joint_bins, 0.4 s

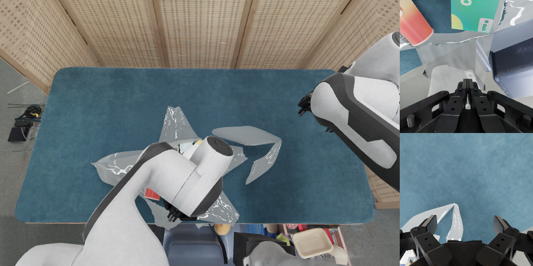R joints 10 -16 -18 -140 -6 124 -18, 440 -324 271, 0 0 -100, -52 -85 0, 85. L joints 0 -23 -47 -160 -19 104 -45, 127 92 159, -49 35 -80, -49 -87 -8, 2. Camera 139 16 881, 35 2 -94, 8 -100 1

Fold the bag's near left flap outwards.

128 128 128 128 128 128 128 255 116 135 105 110 123 151 103 0
